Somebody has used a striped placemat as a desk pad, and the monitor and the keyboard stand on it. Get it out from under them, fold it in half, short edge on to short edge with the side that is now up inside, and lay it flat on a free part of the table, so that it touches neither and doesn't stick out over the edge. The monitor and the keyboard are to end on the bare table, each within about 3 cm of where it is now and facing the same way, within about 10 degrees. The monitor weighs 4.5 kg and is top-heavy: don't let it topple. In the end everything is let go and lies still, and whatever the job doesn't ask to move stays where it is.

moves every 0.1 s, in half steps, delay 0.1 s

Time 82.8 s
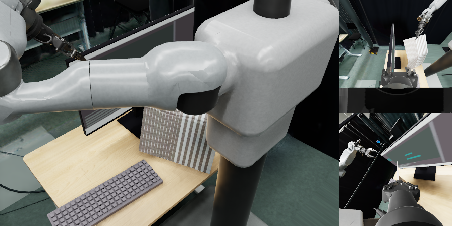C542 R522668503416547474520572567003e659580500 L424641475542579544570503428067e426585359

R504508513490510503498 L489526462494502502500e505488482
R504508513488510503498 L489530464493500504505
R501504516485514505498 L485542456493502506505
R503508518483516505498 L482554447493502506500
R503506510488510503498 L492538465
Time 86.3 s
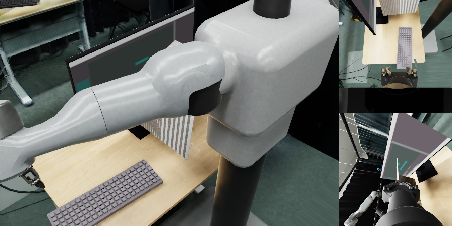C542 R523670516404527496526594524002e657582503 L394711408515597517564503424076e433594337

L490568453491502505500
L496568457493502504500e498526507
L497570463495500504500e498528509
L497568470495500504500
L498568471495502504500
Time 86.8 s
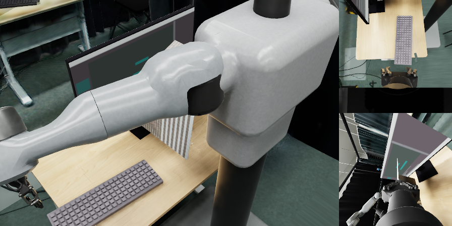C542 R523670516404527496526594524002e657582503 L392728399511599512564502423076e433598339

L500572471494502502500
L502570466494500502500
L502564470495500504500
L501554477
L503544480
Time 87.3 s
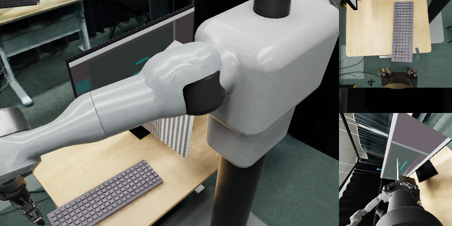C542 R523670516404527496526594524003e657582503 L391743394508599509563502422076e431604345

L501536483496500501500
L502532485
L503522491e502518501
L503518489e504514499
L503516491498500501500
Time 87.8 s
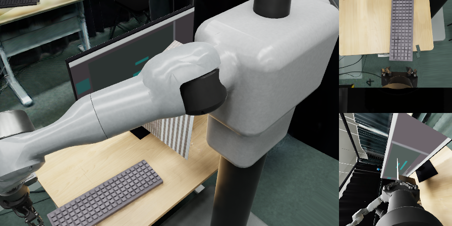C542 R523670516404527496526594524003e657582503 L391749391507599508563502422076e431608347

L502516491
L505518494
L503518491
L503516491
L505510494
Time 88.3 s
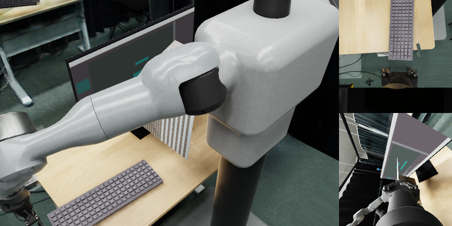C542 R523670516404527496526594524002e657582503 L390752390507600507563502422076e431609348

L505506496
L505504496
L505504496
L505504496
L504504499
hold
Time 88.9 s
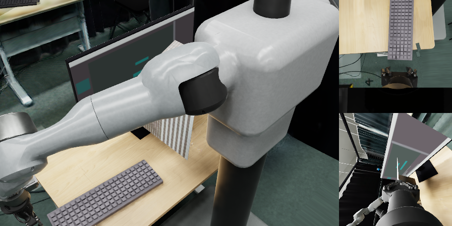C542 R523670516404527496526594524003e657582503 L391753390507600507563501422076e431610349

hold
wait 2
L502512501498502501500
L506524505
L512534505
L511536503498502501500
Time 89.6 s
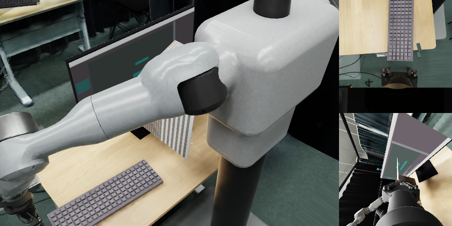C542 R523670516404527496526594524003e657582503 L392757391507600507562501421076e431612351

L514526504
L514516511
L514506513
L521502515
L522500518
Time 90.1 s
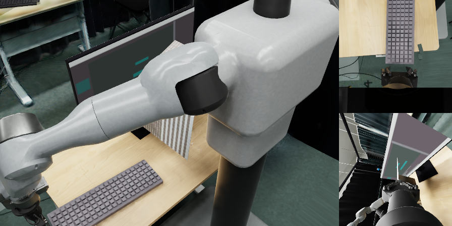C542 R523670516404527496526594524003e657582503 L396761393507600505561500421076e431615353

L520500519
L526498526
L540496536
L553498547
L558498554503504497500
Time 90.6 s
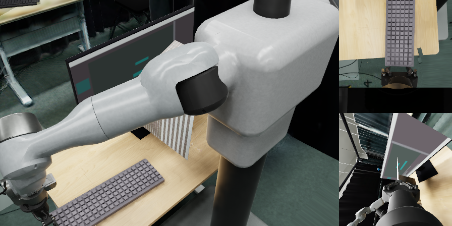C542 R523670516404527496526594524003e657582503 L401761396505600504562500422076e431614353

L555498553503504497500
L561498557505504496500e504510499
L566498560505504496500e504512499
L573498562505502494500
L576498561503502495500
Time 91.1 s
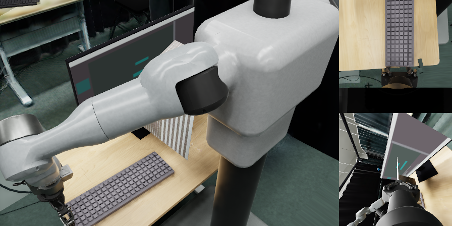C542 R523670516404527496526594524003e657582503 L411761405504600503562500422077e431615353

L500500500500500500500
L500500500500500500500
L486500489
hold
hold
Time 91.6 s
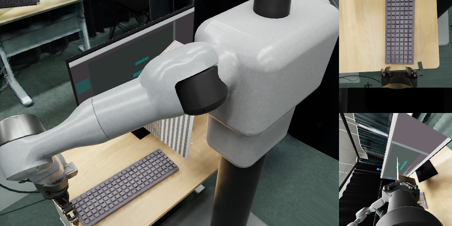C542 R523670516404527496526594524003e657582503 L412761405504600503562500422077e431615354

hold
hold
L501498504503502497500
L502496508505502494500
L505496509
L508496514503500497500
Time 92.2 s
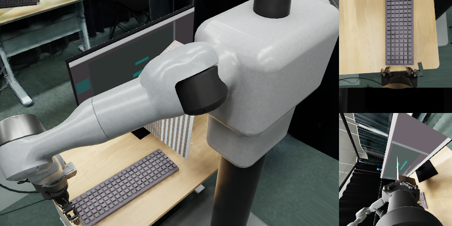C542 R523670516404527496526594524003e657582503 L412761406506600505562500421077e431615353

L518496520
L521498521
L529498527500502500500
L540498538
L554498549503506495500
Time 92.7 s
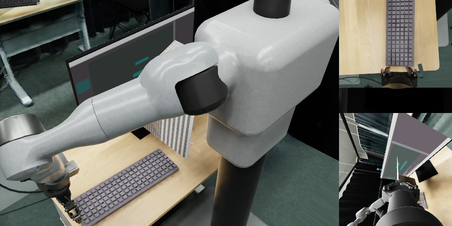C542 R523670516404527496526594524003e657582503 L414761408504600504563500422077e431616354

L565498556505506494500
L561498553503504495500
L556498548
L564496554505502496500e503518510
L577496563507504494500e505520511
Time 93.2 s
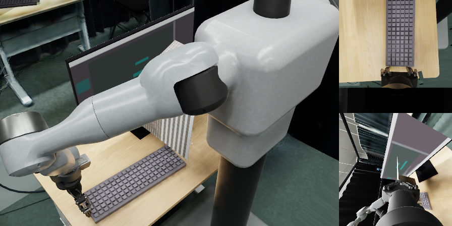C542 R523670516404527496526594524002e657582503 L422761415504600503562500422078e430617357

L584496565506506492500
L563496552
L559498545
L570498552
L586498564507504494500
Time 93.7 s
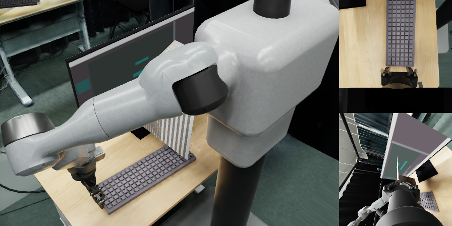C542 R523670516404527496526594524002e657582503 L430761422504600503562500422078e431620360

L500500500500500500500
L500500500500500500500
L512500513
L506500505
hold
